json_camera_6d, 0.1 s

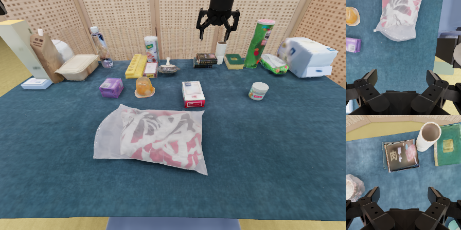R 163 -309 555, 2 54 84, 99 11 -10, 85. L -267 -128 178, 4 70 71, 4 71 -70, 85. Camera 337, -2 -70 -71
{"right": {"position": [0.163, -0.309, 0.555], "rotation": [0.147, -0.834, 0.532, 0.989, 0.113, -0.097], "gripper": 0.085}, "left": {"position": [-0.267, -0.128, 0.178], "rotation": [0.998, -0.057, 0.005, 0.044, 0.713, -0.700], "gripper": 0.085}}

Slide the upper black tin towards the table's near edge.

{"right": {"position": [0.162, -0.319, 0.580], "rotation": [0.062, -0.849, 0.525, 0.998, 0.042, -0.050], "gripper": 0.085}, "left": {"position": [-0.267, -0.128, 0.178], "rotation": [0.998, -0.057, 0.005, 0.044, 0.713, -0.700], "gripper": 0.085}}
